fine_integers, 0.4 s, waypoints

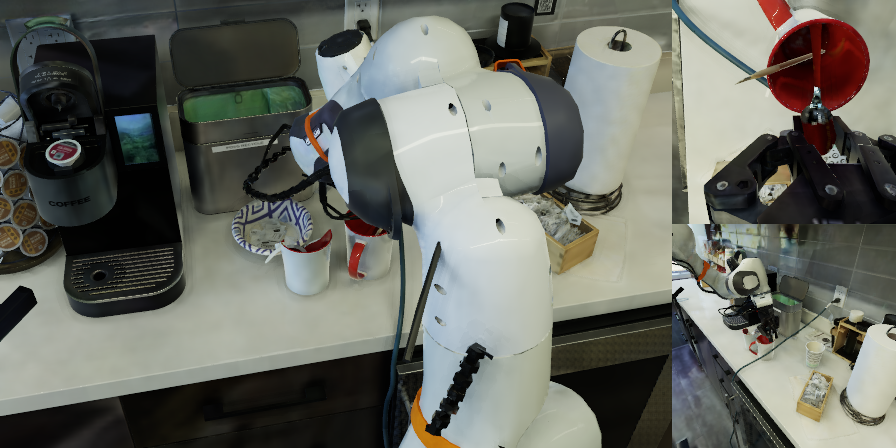R 605 -39 134, 11 -29 -95, 94 35 0, 34. Camera -376 210 974, 74 -11 -66, -15 -99 0
60514,-3880,13427,16352,23604,-2543,3434

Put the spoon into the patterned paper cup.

62654,-8835,27211,16217,23386,-2507,0
